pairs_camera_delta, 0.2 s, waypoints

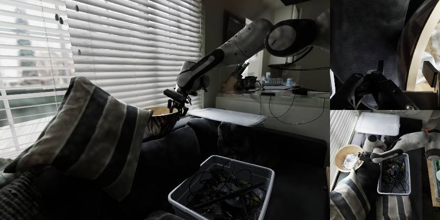R 58 44 1005, -24 87 42, -73 -45 51, 60. Camera 392, -3 -98 -21

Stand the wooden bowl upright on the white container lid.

position x=-5 y=+0 z=+6 rotation rx=+0.8 ry=+0.0 rz=+1.6 grip=-1
